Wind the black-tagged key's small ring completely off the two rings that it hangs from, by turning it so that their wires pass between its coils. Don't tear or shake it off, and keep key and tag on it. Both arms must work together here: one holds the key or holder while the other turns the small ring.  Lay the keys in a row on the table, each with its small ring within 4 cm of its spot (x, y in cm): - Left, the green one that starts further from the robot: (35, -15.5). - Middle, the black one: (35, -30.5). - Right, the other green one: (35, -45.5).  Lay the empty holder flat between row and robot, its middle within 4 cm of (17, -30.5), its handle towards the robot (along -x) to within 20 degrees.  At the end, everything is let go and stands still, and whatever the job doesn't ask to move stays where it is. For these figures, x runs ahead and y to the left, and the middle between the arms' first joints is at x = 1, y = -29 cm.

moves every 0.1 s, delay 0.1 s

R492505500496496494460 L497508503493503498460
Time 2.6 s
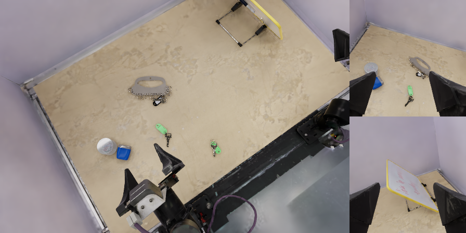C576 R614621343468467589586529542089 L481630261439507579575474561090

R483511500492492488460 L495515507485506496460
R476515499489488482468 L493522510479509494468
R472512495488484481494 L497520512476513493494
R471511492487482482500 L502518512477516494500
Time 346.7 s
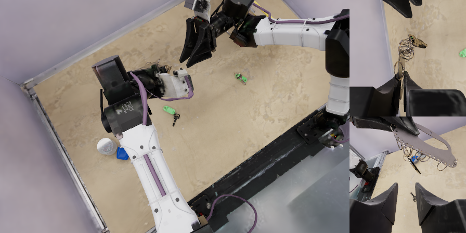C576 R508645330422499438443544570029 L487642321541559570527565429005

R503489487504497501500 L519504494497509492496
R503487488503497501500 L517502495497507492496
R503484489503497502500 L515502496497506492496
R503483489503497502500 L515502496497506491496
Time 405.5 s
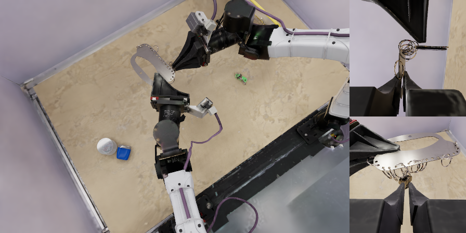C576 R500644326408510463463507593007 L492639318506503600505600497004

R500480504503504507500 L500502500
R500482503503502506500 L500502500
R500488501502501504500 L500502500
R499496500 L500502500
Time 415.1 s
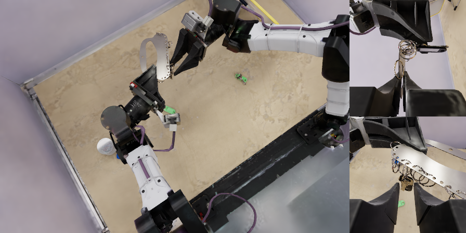C576 R499646324425501434434501575024 L490639322564499577502600499004

R495505496 L504502500497505498497
R495506495 L503503500497504498497
R496505494 L503503500497504498497
R496504495 L503503500498503498497
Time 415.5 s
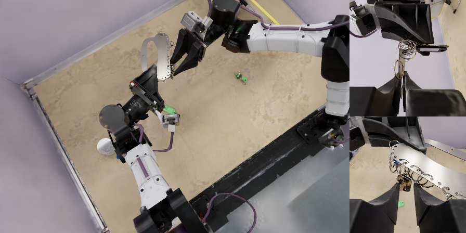C576 R499646324425501434434501575024 L491638322566499575502600499004

R496504496 L502504500498502498497
R496504496 L501504500498501498497
R497503496 L502503500
R497501496 L502501499
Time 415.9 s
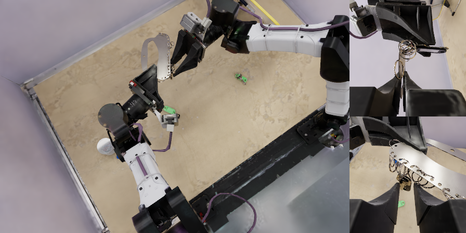C576 R499647324425501434434502575024 L491639322567500574503600498004

R497500497
R498499498
R498498499
R499497500
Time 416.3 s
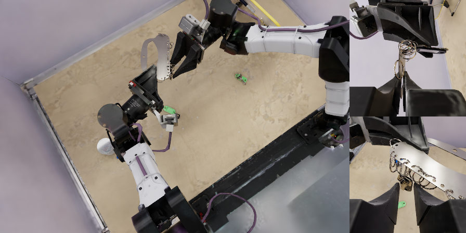C576 R498648323426501433433503574024 L490639322567500574504600497004

R499498500
hold
hold
hold
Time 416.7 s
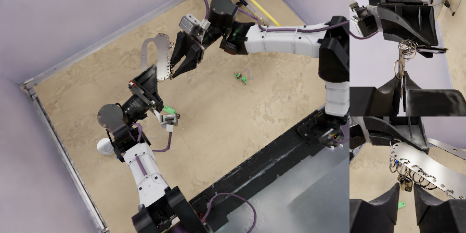C576 R498648323426501433433502574024 L490639322567499574503600498004

hold
R500499500 L501502500
R501499500
R502499500500500500494
R502499499500500500494
R503499498500500500493
R504499497
R504499497500499500494
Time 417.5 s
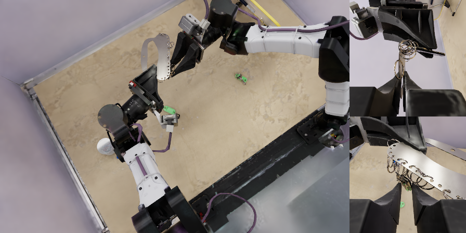C576 R498648323425501434434502575017 L491639322567499574503600498004

R505499496
R505499496500499500495
R506499496
R506499496
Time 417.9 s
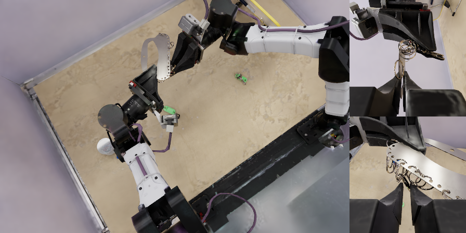C576 R497648323424501435435502576011 L491639322567499574503600498004

R506499496
R506497496
R506497496
R505496497
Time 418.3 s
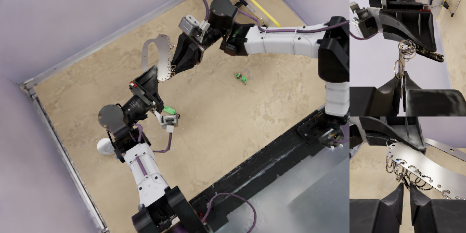C576 R498649323424501435435502576010 L491640322568500574504600497004

R504495498 L499498501
R503494499 L498497501
R503494500 L498498501
R502494500 L498498501
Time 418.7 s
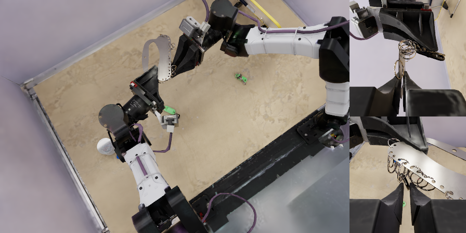C576 R498649322424501435435502576010 L491640322568500574504600497004

R502495500 L498498501
R501495500 L498498501
R501496501 L499498501
R500496501 L499498500
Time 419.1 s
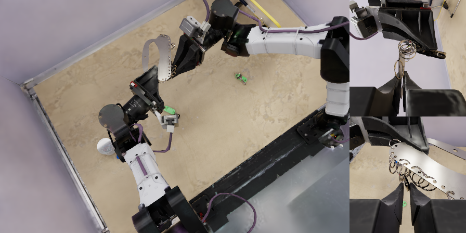C576 R499648322425501434434503575010 L491640322567500574504600497004

R499501502
R498507503 L499498499
R498508503 L499498500
R498509503 L500498500
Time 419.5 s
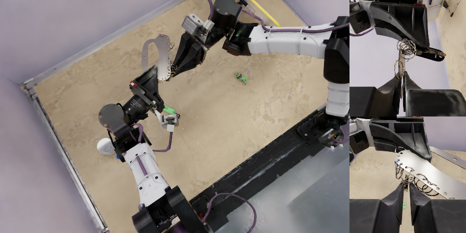C576 R499645321425500434434500575010 L491640322567500574504600496004

R498509503 L500497499
R498508503 L500497499
R498508503 L500498500
R498508503 L500498500
R498508503 L500498500
R498507501 L500498500
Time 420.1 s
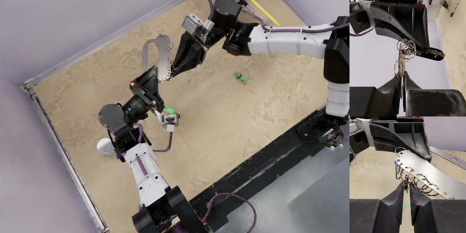C576 R499645321425500434434500575010 L491640322567500574504600496004

R498506500 L499498500
R497504498 L499498500
R497502497 L499498500
R497502497 L499498500
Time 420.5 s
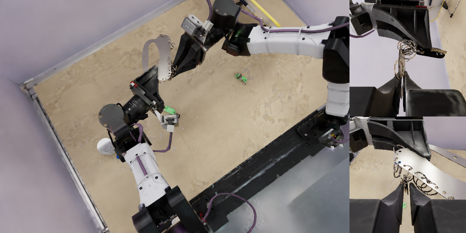C576 R499646321425500434434501575010 L491640322568500574504600496004

R497502497 L499498500
R498502497 L499498500
R498502498 L500498500
R498502498
